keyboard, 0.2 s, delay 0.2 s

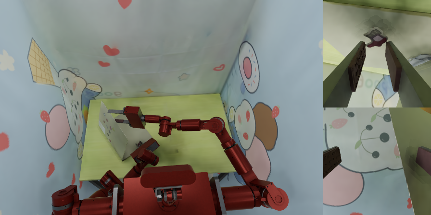R -280 937 560, -98 14 17, 14 99 -2, 94. L -160 1177 494, -38 71 60, -78 10 -62, 24. Camera 1218, -1 84 55, 100 1 0

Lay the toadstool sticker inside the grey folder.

L> a6 f3 w17 k1 e2 j1 x11
